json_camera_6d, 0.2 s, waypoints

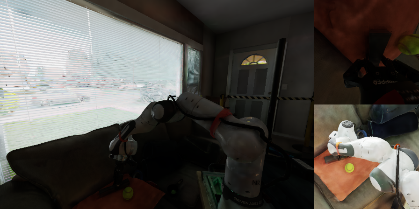R -276 548 843, -17 96 -21, 52 -10 -85, 52. Camera 833, -1 -99 -17
{"arm": {"position": [-0.276, 0.548, 0.843], "rotation": [0.840, 0.252, 0.481, 0.516, -0.096, -0.851], "gripper": 0.052}}

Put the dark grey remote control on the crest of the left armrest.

{"arm": {"position": [-0.280, 0.552, 0.846], "rotation": [0.842, 0.246, 0.480, 0.510, -0.073, -0.857], "gripper": 0.011}}
